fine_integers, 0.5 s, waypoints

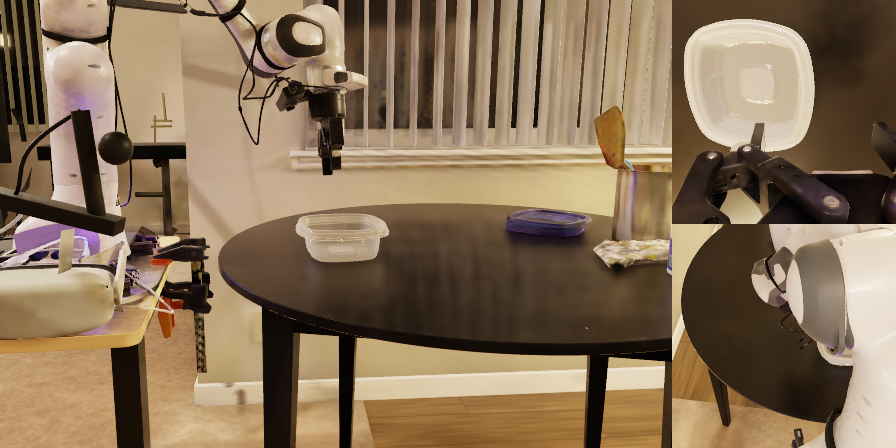R 473 74 150, 2 -24 -97, -5 97 -24, 88. Camera 285 -1212 308, 15 97 -20, 99 -15 0
47302,7370,15014,-820,31010,-3793,8752

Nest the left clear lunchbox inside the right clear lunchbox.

47211,7528,15669,-831,31076,-3782,8735
